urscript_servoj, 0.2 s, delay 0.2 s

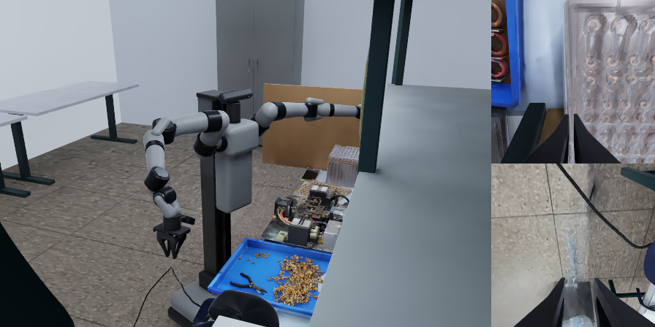R joints -56 91 -59 -70 -20 -45 -55, 348 -600 133, 5 -13 -99, 95 32 0, 24. L joints -47 77 -29 -43 -7 -25 -85, 371 676 162, 0 0 -100, -92 -39 0, 4. Torso joints 487. Base. Camera 1351 -1303 881, -65 68 -34, 72 69 0
servoj([-0.9843, 1.5886, -1.0381, -1.2201, -0.3546, -0.7831, -0.9547]) # right
rq_move(187) # right
servoj([-0.8162, 1.3412, -0.5033, -0.7591, -0.1251, -0.4351, -1.4834]) # left
rq_move(244) # left
set_torso([0.487])
set_base([0.000, 0.000, 0.0000])

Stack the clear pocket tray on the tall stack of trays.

rq_move(183) # right
servoj([-0.8289, 1.3624, -0.5579, -0.7777, -0.0856, -0.4235, -1.4643]) # left
rq_move(255) # left
set_base([0.000, 0.000, 0.0003])
